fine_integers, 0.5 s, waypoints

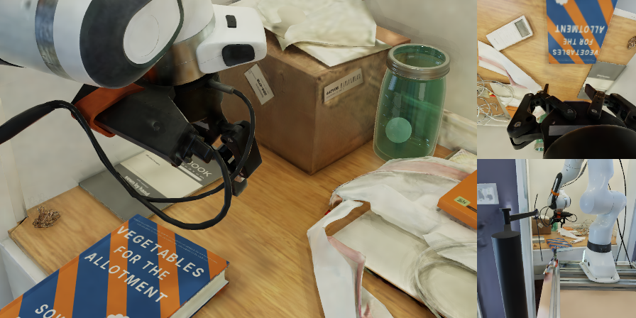R 528 232 125, 22 7 -97, -32 95 0, 88. Camera 220 -306 574, 45 69 -57, 84 -54 0
52803,23192,12502,-4728,28666,507,8760

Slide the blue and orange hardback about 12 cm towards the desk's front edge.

53015,23299,12458,-4642,28629,609,8729
